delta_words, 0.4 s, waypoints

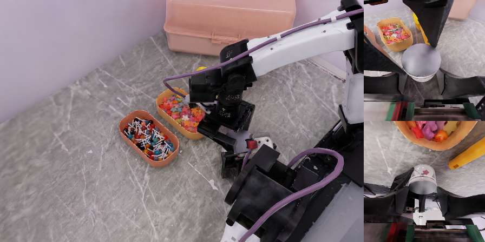R 148 671 422, 3 100 -4, 50 1 86, 85. L 158 720 406, -21 17 96, 98 0 21, 82. Camera 742, 0 81 58, 100 0 0

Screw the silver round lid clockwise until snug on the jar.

R left 19 down 5 away 13 tipaway 2 cw 3 tipleft 3 L right 0 tipaway 0 close 9
